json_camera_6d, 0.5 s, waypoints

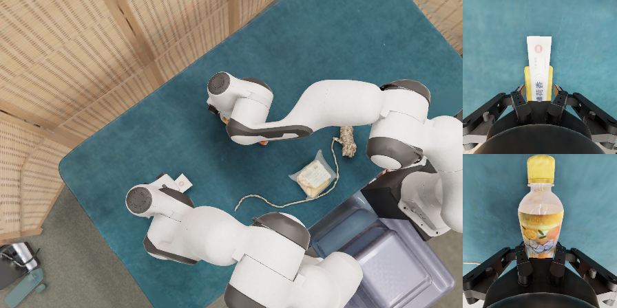R 53 -101 1435, 27 28 92, 52 -85 11, 52. L -234 159 1384, 0 13 99, 67 74 -10, 65. Camera 1444, 0 -12 -99
{"right": {"position": [0.053, -0.101, 1.435], "rotation": [-0.811, -0.452, 0.372, 0.521, -0.847, 0.107], "gripper": 0.052}, "left": {"position": [-0.234, 0.159, 1.384], "rotation": [0.745, -0.662, 0.081, 0.667, 0.739, -0.096], "gripper": 0.065}}

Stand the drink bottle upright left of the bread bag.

{"right": {"position": [0.054, -0.106, 1.383], "rotation": [-0.925, -0.320, 0.205, 0.366, -0.895, 0.253], "gripper": 0.012}, "left": {"position": [-0.234, 0.156, 1.365], "rotation": [0.747, -0.660, 0.082, 0.665, 0.740, -0.097], "gripper": 0.065}}
